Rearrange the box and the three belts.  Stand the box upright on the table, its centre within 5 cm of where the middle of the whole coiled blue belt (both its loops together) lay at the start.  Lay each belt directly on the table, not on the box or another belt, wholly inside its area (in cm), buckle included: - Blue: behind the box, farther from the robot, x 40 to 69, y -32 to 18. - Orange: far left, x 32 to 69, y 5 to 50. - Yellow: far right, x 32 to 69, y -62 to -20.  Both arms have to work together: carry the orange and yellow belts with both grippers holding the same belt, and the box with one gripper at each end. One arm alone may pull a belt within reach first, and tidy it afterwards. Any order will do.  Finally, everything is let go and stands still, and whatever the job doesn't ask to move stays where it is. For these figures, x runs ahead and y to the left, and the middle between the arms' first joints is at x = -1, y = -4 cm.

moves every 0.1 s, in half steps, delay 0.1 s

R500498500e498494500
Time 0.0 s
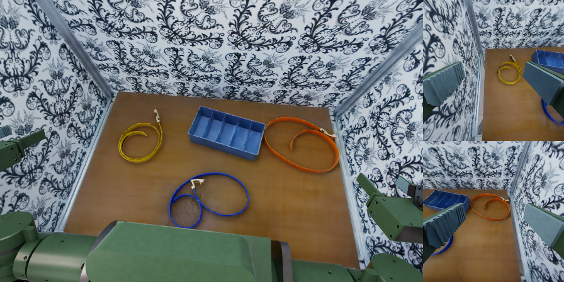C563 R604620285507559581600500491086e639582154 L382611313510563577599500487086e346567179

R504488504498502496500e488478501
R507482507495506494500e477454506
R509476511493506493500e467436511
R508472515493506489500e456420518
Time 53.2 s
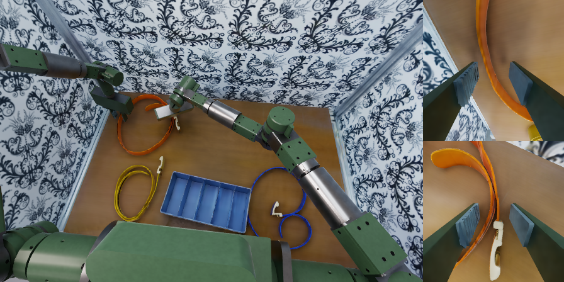C563 R456694383476589540591506540051e546620317 L393693381488599495595511471051e385564327

R530398461 L515386507
R518442478 L509434505
R506484497 L502482504
hold
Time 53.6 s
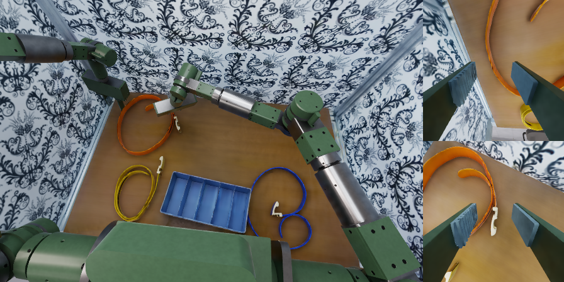C563 R460680379476588541591506540051e555610320 L395679382488599496595511471051e384556322

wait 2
L505504489498500498500e500498498
L521516464496500496500e508492495
L539530428493502495500e517484488
L549538391489502493500e526476483
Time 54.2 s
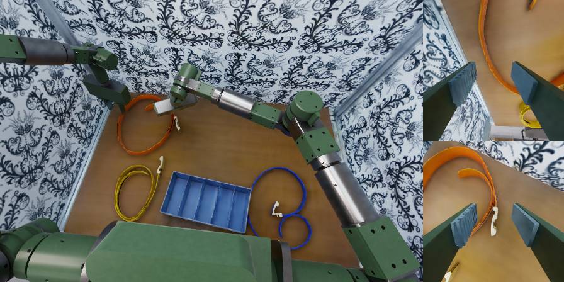C563 R460680379476588541591506540051e555610320 L399683374490599493595507470051e386555321

L550540360485500493500e534470479
L542538337483496494500e538468474
L528534320483492496500e539466470
L514524316484488498500e539468470
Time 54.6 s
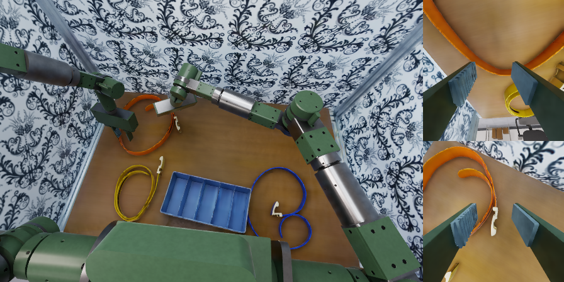C563 R460680379476588541591506540051e555610320 L409691340495598480596499472051e393549316

L502514321484486502500e539470470
L494506336486484503500e535474472
L488498360488484505500e530478475
L486494395492486505500e522484480
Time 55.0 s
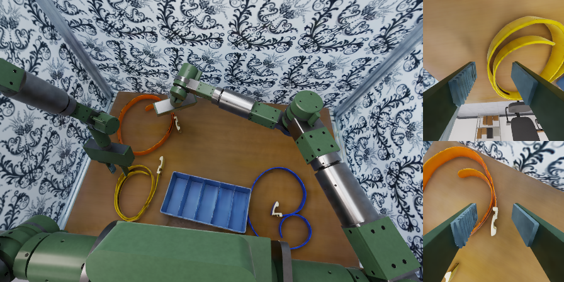C563 R460680379476588541591506540051e555610320 L408693304497595469599498483051e399543311

L490496439496492502500e515490486
L498498478e506496495
hold
hold
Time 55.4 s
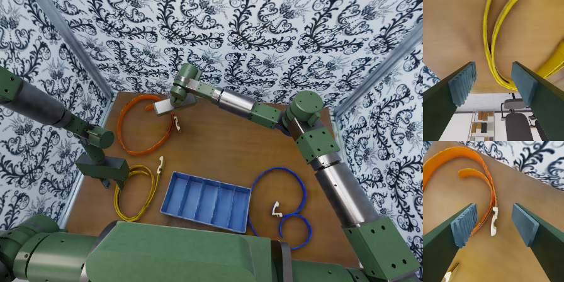C563 R460680379476588541591506540051e554610320 L407693297497595468599499487051e402542308

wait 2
R497502488496500500500e498498498
R486510461488498501500e494498499
R476518424478496502500e490496497
R469522391466496503500e487494495
R467522367460496504500e483492494
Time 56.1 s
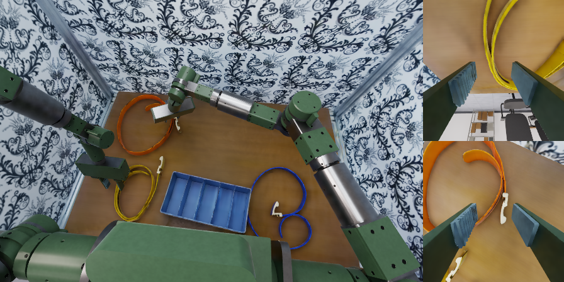C563 R456685364474593525591514540051e553610320 L407693297497595468599499487051e402542308

R467520349456494502500e483492494
R472512342454494501500e481492492
R477502348454496499500e481494492
R484494359456496498500e483494494
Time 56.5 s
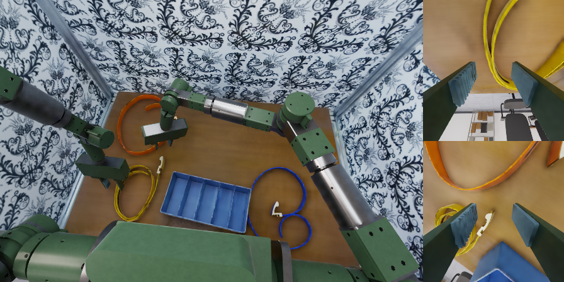C563 R450687331473596492589528536051e550608318 L407693297497595468599499487051e402542308

R490490378464496498500e487494493
R497490412474498497500e489494495
R499492448484498498500e494496497
R500496480494500499500e498498498
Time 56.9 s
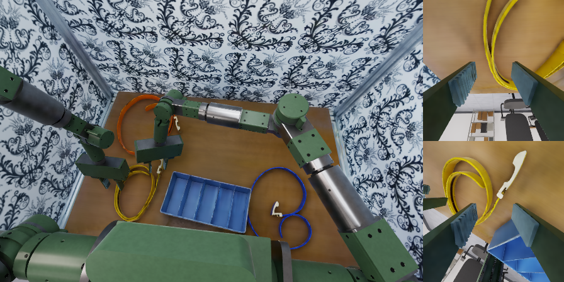C563 R448685312475592471589534531051e547608317 L407693297497595468599499487051e402542308

R500500496
hold
hold
hold
R498510496500498500510 L498508498500498500495
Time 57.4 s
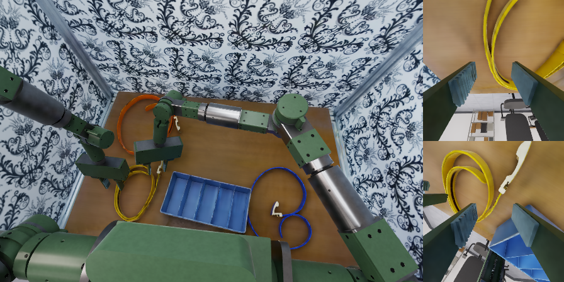C563 R448685311475592471589534531051e547608317 L407693297497595468599499487051e401542309

R493522495500498500510 L498514496500496498495
R491526491 L497516492e468516519
R491526491500496500500 L499516494500496496500e462518520
R493526491 L499518494
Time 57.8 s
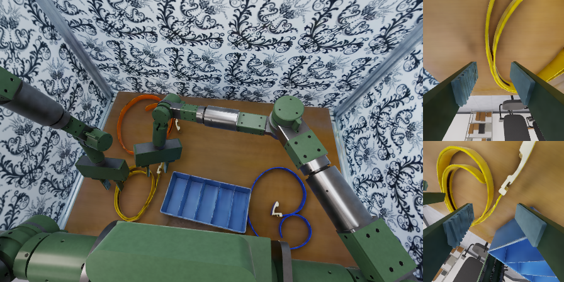C563 R447689310476593471589533533061e545610317 L406696296499595468599498490047e398544311

R493526491e492534499 L497518494500496498500
R493524493500498500500e492534499 L499516494498496498500e468518517
R491524491 L499516494498496498500e460520518
R491526491500498498500 L499516492500498496500
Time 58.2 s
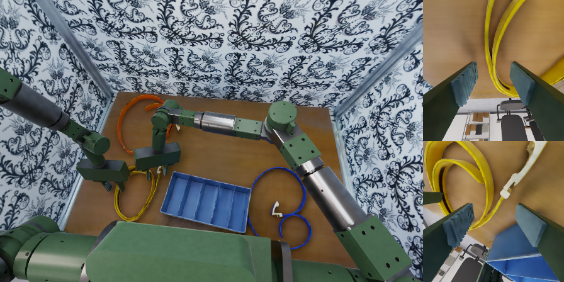C563 R445694308476593471588533534061e543617316 L406699295501595467600496494047e393548315

R491526491500496498500 L497516492500496496500
R491526491 L497516494
R491526489e495560494 L499518494500496498500
R493526489500498500500 L499518492500496496500e478520516
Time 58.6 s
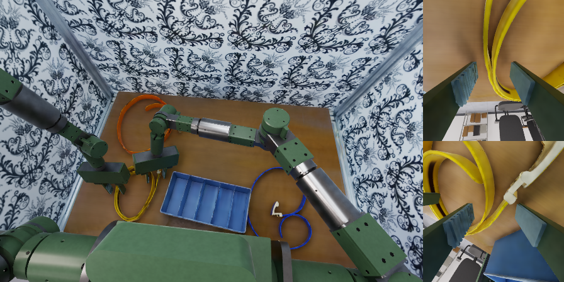C563 R444700307478593471588532536061e541625315 L406703294505595468600494496047e390551318

R493524491 L497516492500496496500e475518513
R495512494500498500460 L500508496500498498460
R498504498500498500460 L500502500500500500460
R498500500500500500460 L500500500500500500470
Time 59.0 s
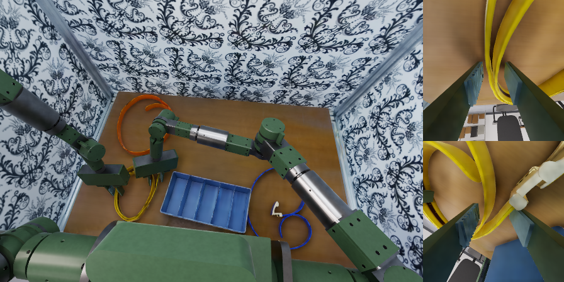C563 R443703306478593471587532537026e540635313 L406704293507594468600492498011e387554320

R500500500500500500474 L500500500500500500489
R502500500500498500488 L500500500500500500495
R500500500500500500493 L500500500500500500495
R500500500500500500493 L500500500500500500495
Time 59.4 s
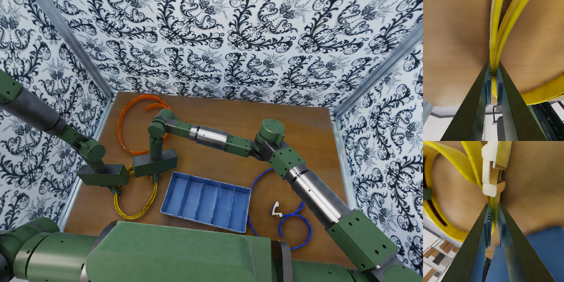C563 R442703306478593471587532537009e540635313 L406704293507594468600492499006e387553319

R500500500500500500492
R502456504500506498492 L502456504502504502495
R507412507502512496492 L507412507502506504495
R507394511504516496492e510424515 L509394513506508501495
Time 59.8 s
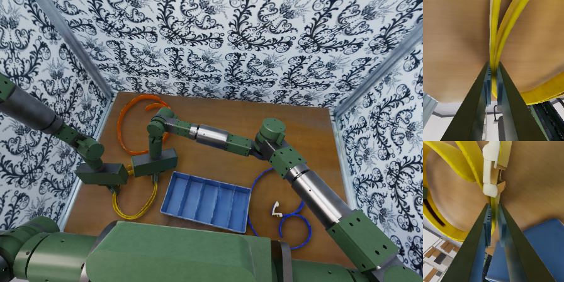C563 R444695305479593471589530533008e541631314 L406696294504595468600494495006e385547312

R507394511504516496493e509422511 L507394511506508501495e447424389
R535414525504512496493 L535414525506500499495e454454422
R562434536503508494493 L564434538506494495495
R573442545503508494493 L573442543503494494495
